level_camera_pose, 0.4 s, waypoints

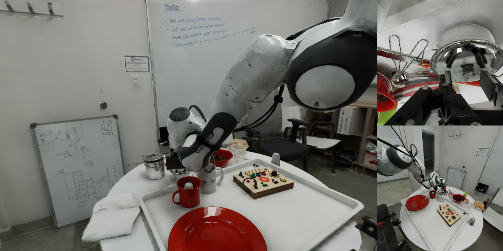R -50 385 779, -5 82 57, -100 0 -8, 38. Camera 450, -1 25 97, 100 4 0
R487596445495582557400500492038

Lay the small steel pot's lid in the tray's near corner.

R486596445495581558400500491038
